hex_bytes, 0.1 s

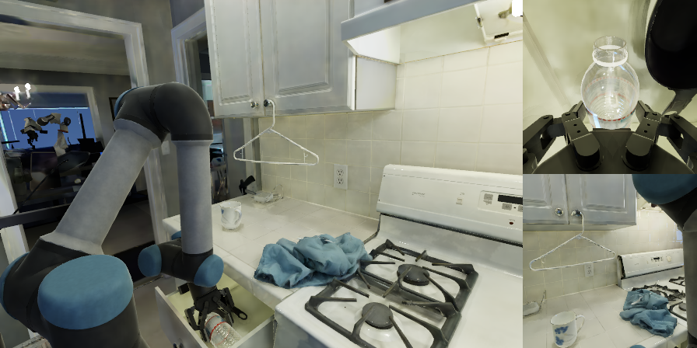R -155 584 618, 36 83 -41, 75 0 66, 69. Camera 443, -1 21 98, 100 6 0

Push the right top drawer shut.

7E78007D68008008002F5
